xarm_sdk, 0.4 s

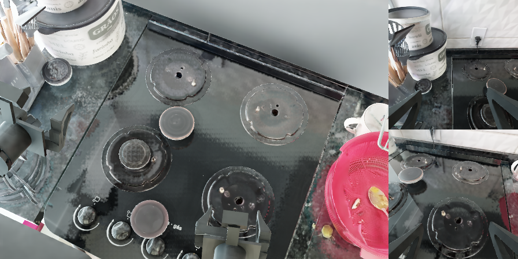R 371 -138 110, 85 22 -47, 27 -96 3, 89. L 395 246 249, 93 0 -37, 0 -100 0, 89. Camera 166 -144 1013, 35 15 -93, 40 -91 0
right.set_servo_cartesian([371.4, -137.7, 110.0, 175.9, -61.9, 19.4])
right.set_gripper_position(844)
left.set_servo_cartesian([394.7, 246.3, 249.5, -179.5, -68.4, -0.5])
left.set_gripper_position(842)

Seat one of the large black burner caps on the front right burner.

right.set_servo_cartesian([328.8, -71.0, 102.3, 173.8, -49.7, 52.4])
left.set_servo_cartesian([343.6, 248.3, 298.9, -180.2, -68.2, -0.2])
left.set_gripper_position(839)
